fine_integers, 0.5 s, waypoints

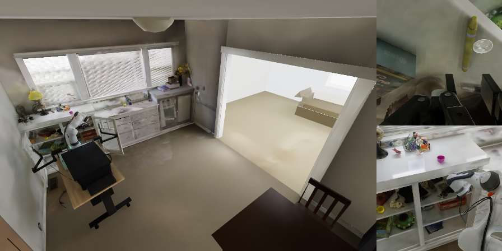R 699 -223 47, 55 38 -75, -56 83 1, 31. Camera -2837 270 1842, 61 -60 -51, -70 -71 0
69912,-22290,4651,-7094,23261,2797,3056

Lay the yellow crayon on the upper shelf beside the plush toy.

71283,-20886,1361,-7117,23220,2726,3024
